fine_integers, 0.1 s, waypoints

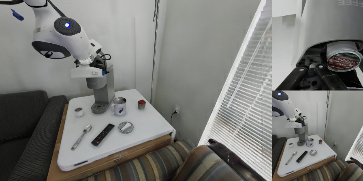R 740 193 291, 56 49 -67, -67 75 -1, 49. Camera 338 -370 500, 76 48 -45, 55 -83 3
73953,19327,29148,-8358,21777,3576,4851

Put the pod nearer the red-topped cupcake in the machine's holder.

74066,19401,29141,-8473,22111,3611,807
